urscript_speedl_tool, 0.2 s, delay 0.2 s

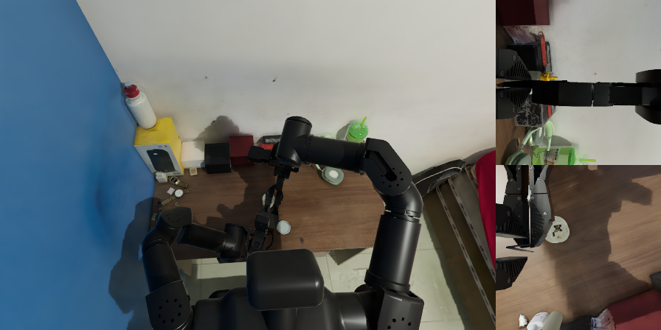R 112 989 460, 0 100 1, 28 -1 96, 25. L 100 1022 450, 29 6 95, 96 0 -29, 10. Camera 1146, -1 88 48, 100 1 0

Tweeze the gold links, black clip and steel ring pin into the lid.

speedl(in_tool([0.008, 0.001, -0.001, 0.02, -0.01, 0.00]), a=5) # right
rq_move(235) # right
speedl(in_tool([0.000, 0.000, 0.000, 0.00, 0.00, 0.00]), a=5) # left
rq_move(242) # left
